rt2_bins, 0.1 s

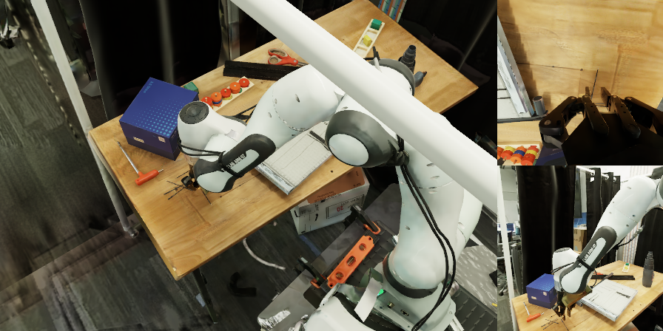R 552 190 62, 1 -2 -100, 4 100 -2, 22. Camera -41 552 1234, 40 -36 -84, -67 -74 -1

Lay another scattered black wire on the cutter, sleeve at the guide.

0 128 128 124 128 129 128 185
